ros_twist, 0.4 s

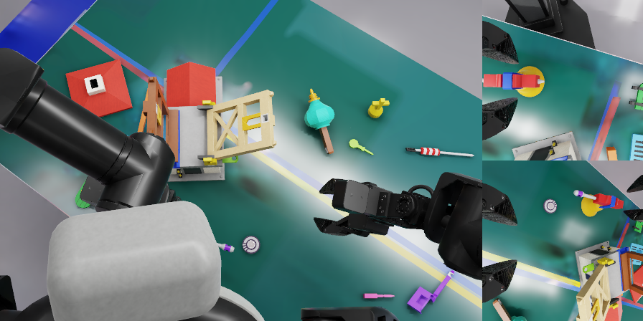R 275 -259 182, 19 51 -84, 98 -16 12, 49. L 219 46 133, -1 0 -100, 97 -24 -1, 48. Camera 78 -111 1114, 29 2 -96, 6 -100 0

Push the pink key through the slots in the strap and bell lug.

right_twist: {linear: {x: 0.018, y: -0.053, z: 0.015}, angular: {x: -0.08, y: 0.01, z: 0.00}}
right_gripper: {position: 0.049}
left_twist: {linear: {x: 0.001, y: 0.001, z: -0.001}, angular: {x: 0.00, y: 0.00, z: 0.00}}
left_gripper: {position: 0.048}
